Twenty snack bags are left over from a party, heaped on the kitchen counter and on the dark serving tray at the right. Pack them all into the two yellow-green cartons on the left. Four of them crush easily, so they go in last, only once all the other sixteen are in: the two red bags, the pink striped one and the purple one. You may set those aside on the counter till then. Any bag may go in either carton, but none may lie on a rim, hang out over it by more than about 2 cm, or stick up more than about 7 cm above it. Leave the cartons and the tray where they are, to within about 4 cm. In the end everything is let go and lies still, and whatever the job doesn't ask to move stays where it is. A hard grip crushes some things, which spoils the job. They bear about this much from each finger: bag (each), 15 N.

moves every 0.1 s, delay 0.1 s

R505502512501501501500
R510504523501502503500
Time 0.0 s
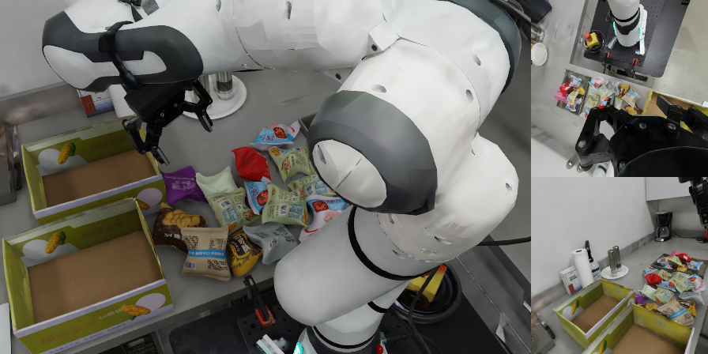C550 R468664404534593488425519437088e532574335

R521508547503505506500
R531511566504506508500
R539514580505507510500
R542515586505508510500
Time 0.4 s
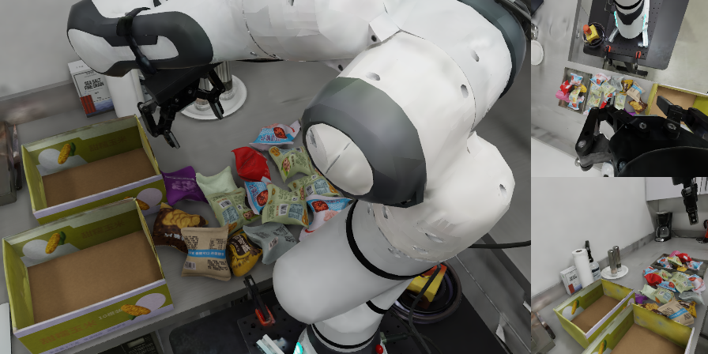C550 R474666417528595489420517442088e532573337

R543516588505508510500
R541516588505507510500
R539515589506507510500
R538513591506507510500
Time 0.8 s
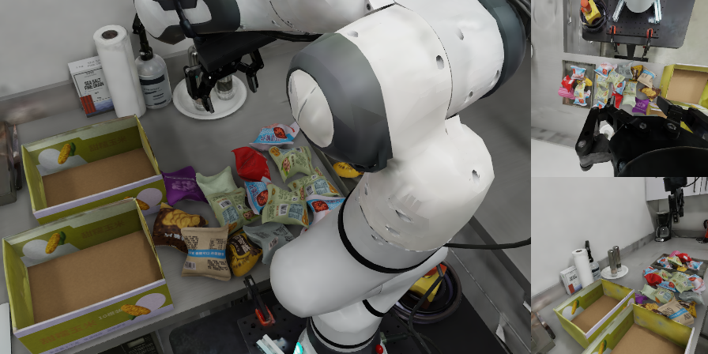C550 R487671443515599492413510452088e531573345

R536512589505507510500
R534512587505507510500
R525510572503505509500
R518508558503504507500
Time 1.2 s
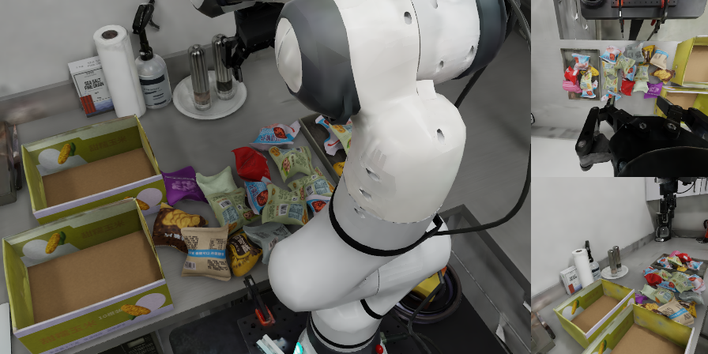C550 R500675467505600498408504460088e530574358

R508504537501501505500
R501501521501500503500
R498498511
R498497506
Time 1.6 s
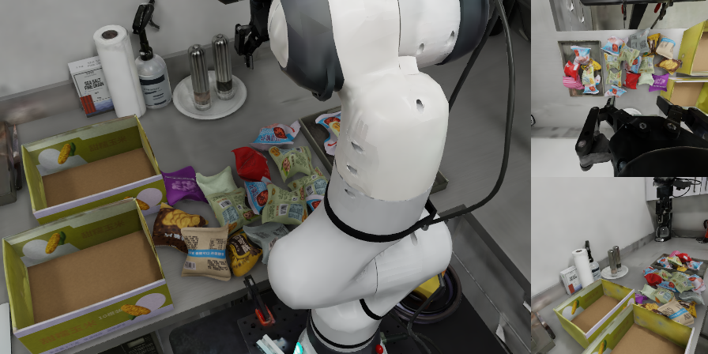C550 R504677478502600499407501463088e529576366

R498497505
R498497504
R499498503
R500499503
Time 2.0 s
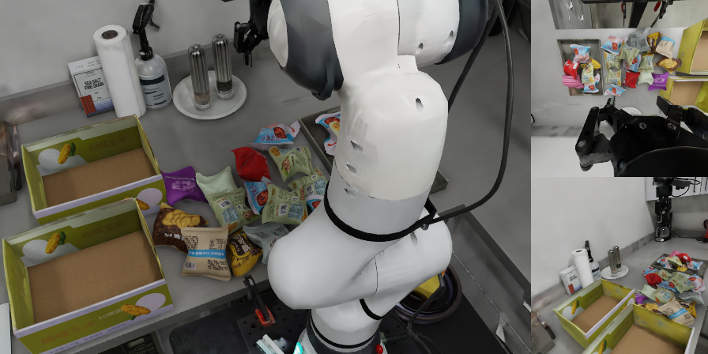C550 R503676479501600500407501463088e528576366

R501501502
R501501501
hold
hold
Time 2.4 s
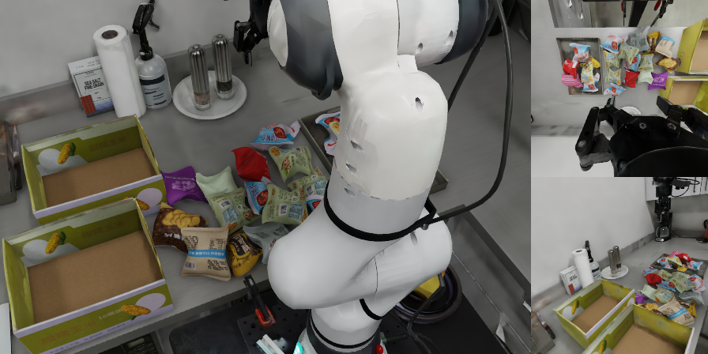C550 R503676479500600500407500462088e528576367

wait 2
R507510503501500497500
R515521507501501495500
R529542513502502489500
R542559517503503484500
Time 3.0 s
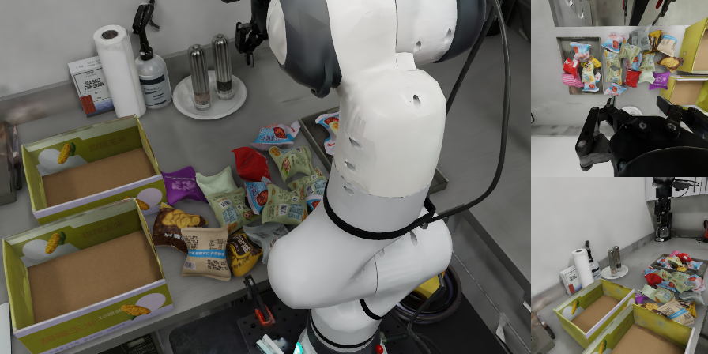C550 R505679481502600501407502462088e528577369

R549572520504505481500
R552579521504506479500
R552580522505506479500
R552579523505506479500
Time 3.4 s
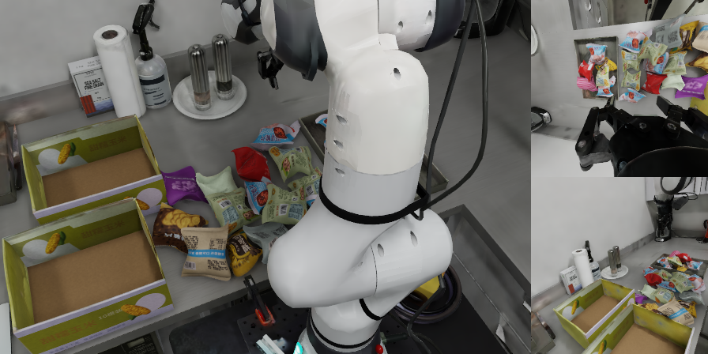C550 R520699487520598503408520465088e527581380

R551578524506506479500
R550576527506505479500
R547573529506505479500
R544571531507505479500
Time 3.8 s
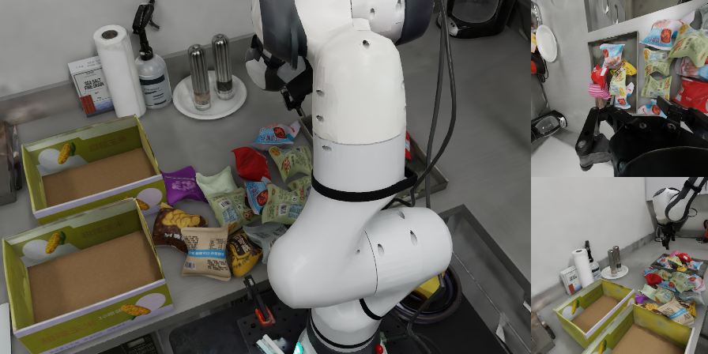C550 R537724492539592505413539470088e524591396

R534557528506504482500
R526545525506503485500
R514524520505502490500
R505509515505501494500
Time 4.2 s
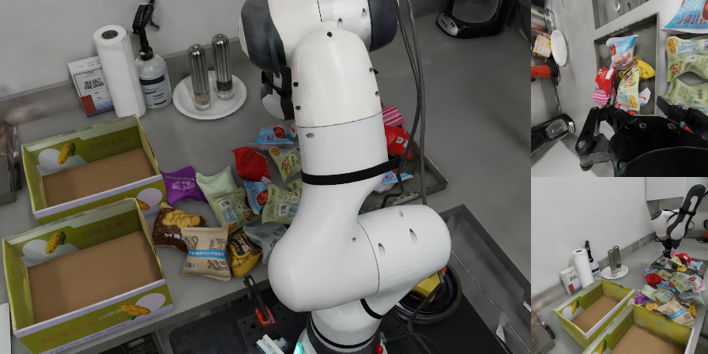C550 R549742497553585505419552474088e519605409

R500498510504500496500
R499494506504500497500
R499494504503500497500
R499495502503501497500
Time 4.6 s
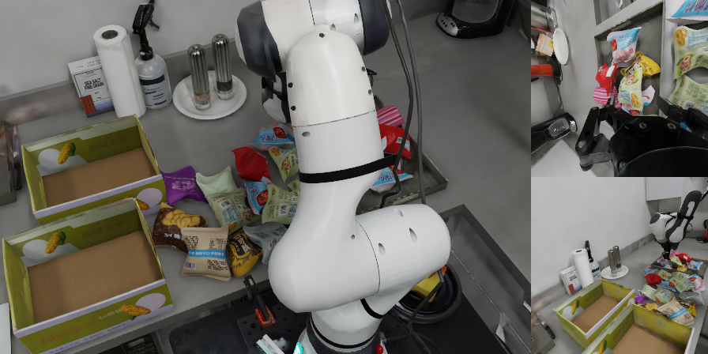C550 R550744500555583506420555475088e517608411

R498496500502501498500
R499497499
R500498498
R501499498
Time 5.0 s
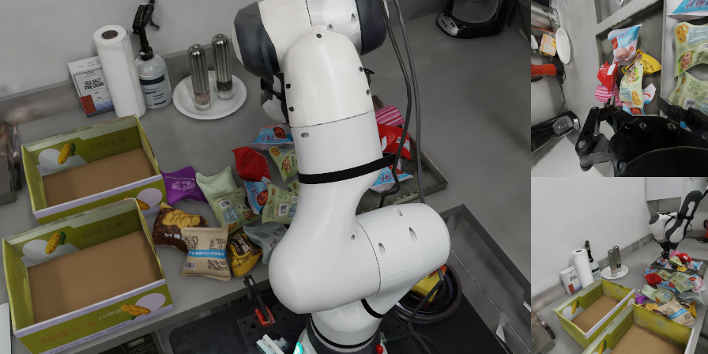C550 R549743501556582508421557477088e517608411

R502499497
R501499497
R501499497
R500499497
R500499498
R499500498
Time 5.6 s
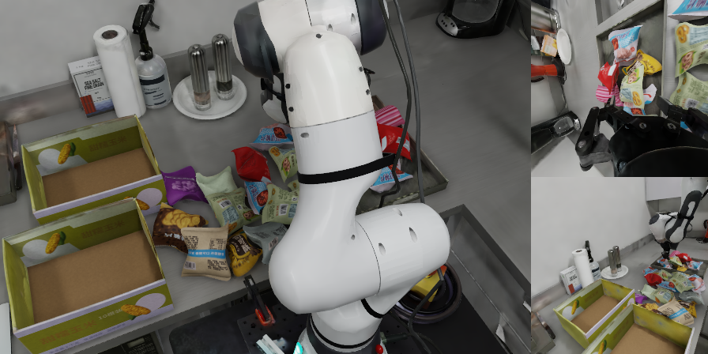C550 R550743501557582508421557477088e516608411

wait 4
R501502499
R503504500
R505506500
R506508501
R508510502
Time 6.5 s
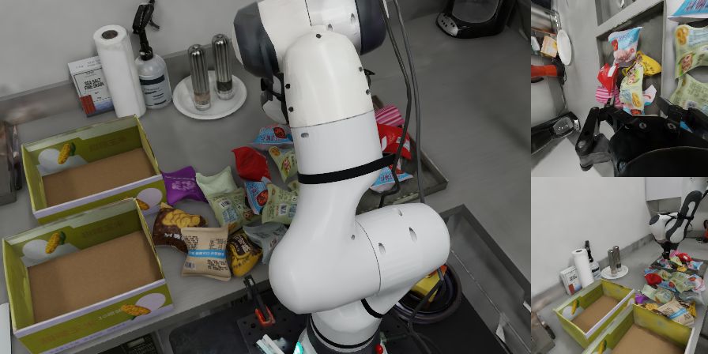C550 R550744500557582507421557477088e516608411

R509512504
R510513505
R510514506500499501500
R510515507
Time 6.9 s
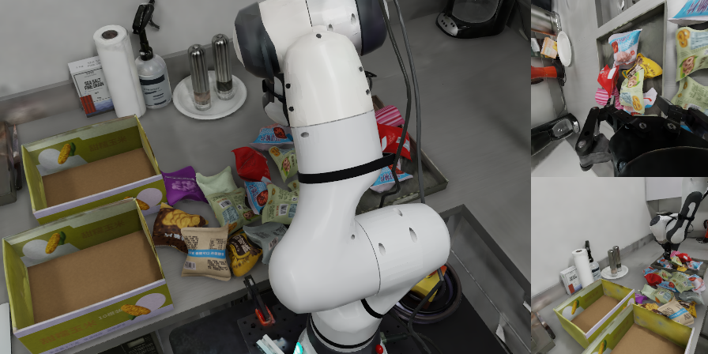C550 R552745499558582506421557477088e517609411

R508513509
R507514511
R507514512502498502500
R507515513502498502500
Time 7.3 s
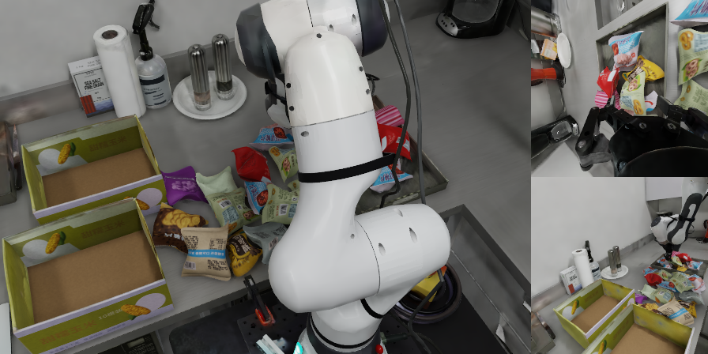C550 R553747498558581505421557477088e517610412

R508516513502498501500
R509517513502498501500
R509517513502498501500
R509517513502498501500
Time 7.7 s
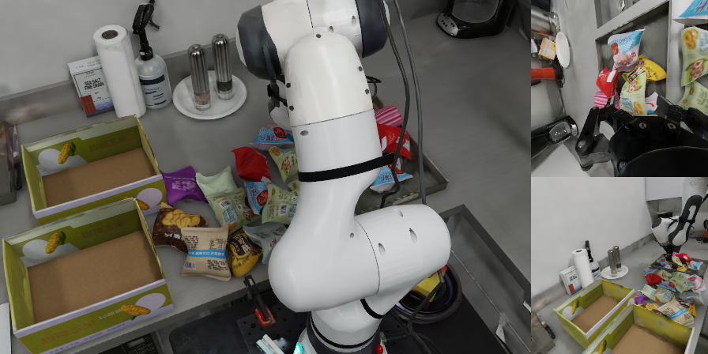C550 R555749498558582505421557476088e518611413

R509517513502498501500
R509516514502498502500
R509516514502498502500
R509516514502498502500
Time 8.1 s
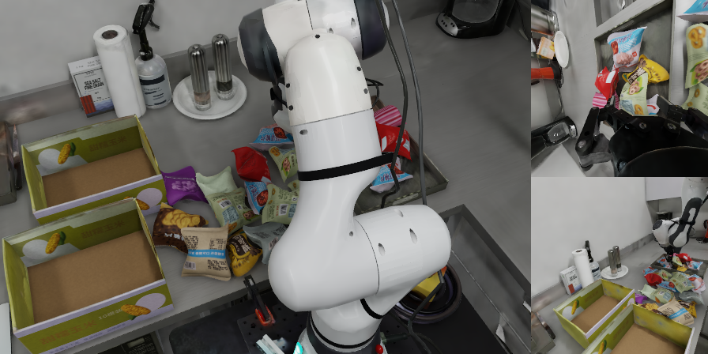C550 R557752498558582505422557476088e518613414

R509516513
R508517513
R508517513
R508516513
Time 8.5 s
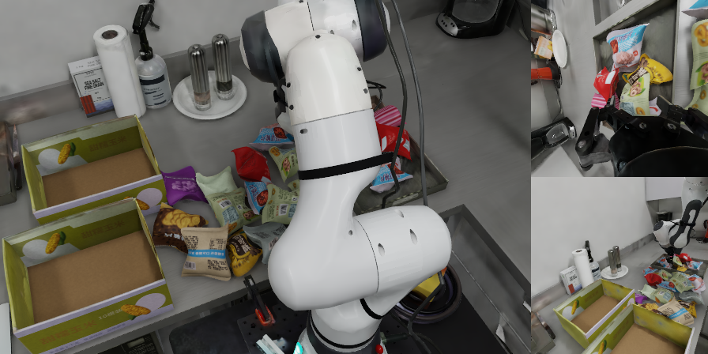C550 R558754498557582505421557476088e519615416

R506513513
R505511512
R504509512
R504508512
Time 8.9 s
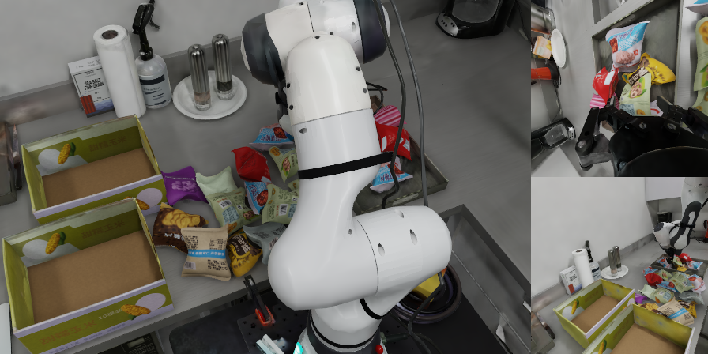C550 R559756498557582505421557476088e519616416

R504508511
R504508511
R504507509
R502506506
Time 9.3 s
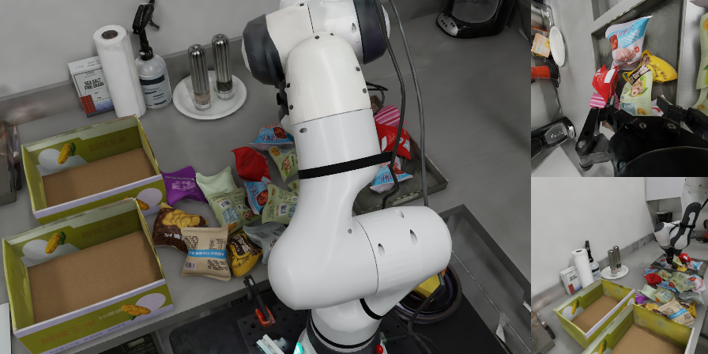C550 R560757500557582507421556476088e519617417

R501503504
R499501502
hold
R499498499
